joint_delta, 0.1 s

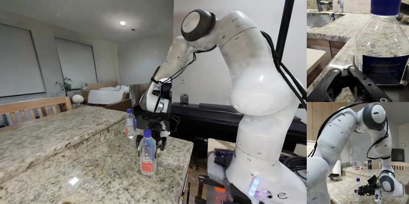R joints -38 31 20 -134 50 98 20, 353 123 83, -26 95 -17, 96 26 -1, 58. Camera 167 445 387, 42 -87 -24, -90 -43 -2

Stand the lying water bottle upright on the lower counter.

R500502500501500500499467
